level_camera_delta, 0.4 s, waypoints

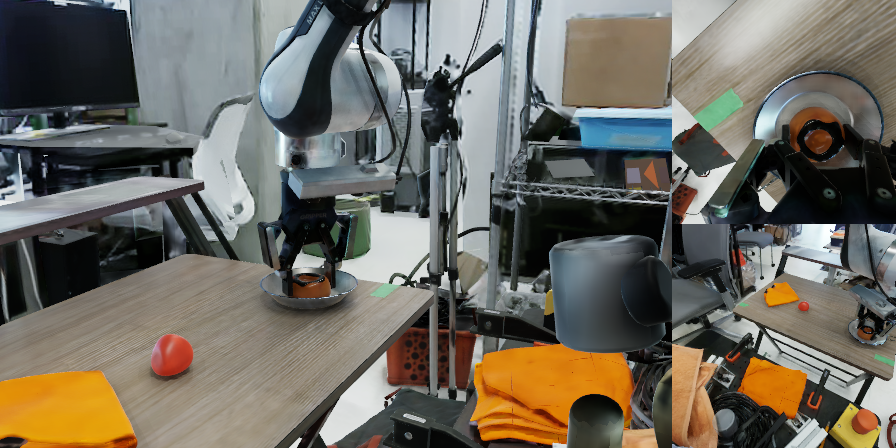R -37 301 882, 0 100 0, -87 0 -49, 62. Camera 320, 0 23 97, 100 0 0

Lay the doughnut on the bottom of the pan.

R500500500500500500513
